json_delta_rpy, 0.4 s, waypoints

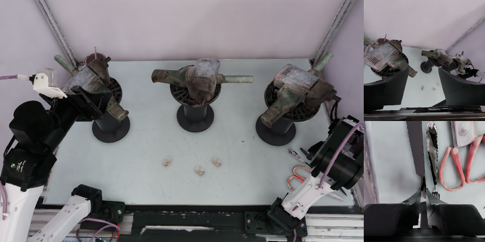R 250 -469 17, -8 -4 -100, -55 84 1, 16. L 219 242 405, 97 -24 -8, -19 -90 40, 85. Camera -192 -49 967, 52 8 -85, 8 -100 -4

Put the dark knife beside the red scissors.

{"right": {"position": {"x": 1.6, "y": -1.5, "z": -1.0}, "rotation": {"roll": -0.2, "pitch": -0.3, "yaw": 3.6}, "grip": 0.00}, "left": {"position": {"x": 0.0, "y": 0.1, "z": 0.3}}}
